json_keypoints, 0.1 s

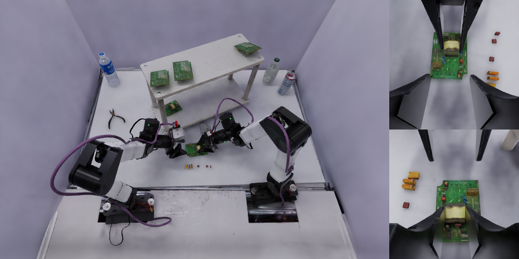R 226 -9 33, -7 92 -38, 100 7 0, 28. L 220 62 67, 8 -90 -42, -100 -10 1, 53. Camera -204 70 941, 50 -7 -86, -10 -99 1
{"right": {"points": [233.5, -120.0, 78.5, 201.8, -10.9, 33.2, 249.2, -7.5, 33.2]}, "left": {"points": [210.4, 170.1, 117.5, 184.0, 58.0, 67.8, 256.5, 65.1, 66.8]}}

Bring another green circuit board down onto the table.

{"right": {"points": [233.3, -109.5, 78.7, 207.2, 0.0, 34.2, 238.7, 2.8, 33.8]}, "left": {"points": [210.6, 169.8, 117.5, 183.8, 57.7, 67.8, 257.0, 64.8, 66.7]}}
